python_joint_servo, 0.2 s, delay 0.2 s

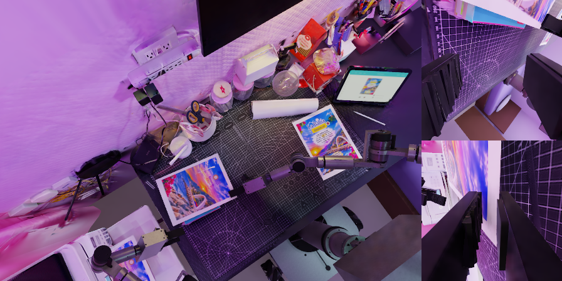R joints 161 -113 -123 -23 88 27 22, 361 271 50, 17 88 -44, -7 -44 -90, 12. L joints 47 50 -107 -33 -78 121 2, 351 549 103, -27 -76 -59, 23 -64 73, 51. Camera 423 332 1151, 16 -10 -98, -56 -83 -1
right.servo_j([2.811, -1.977, -2.150, -0.394, 1.533, 0.469, 0.389])
right.gripper.move(0.012)
left.servo_j([0.825, 0.871, -1.871, -0.583, -1.365, 2.108, 0.039])
left.gripper.move(0.051)

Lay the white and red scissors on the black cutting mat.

right.servo_j([2.814, -1.980, -2.147, -0.387, 1.538, 0.469, 0.383])
right.gripper.move(0.024)
left.gripper.move(0.049)
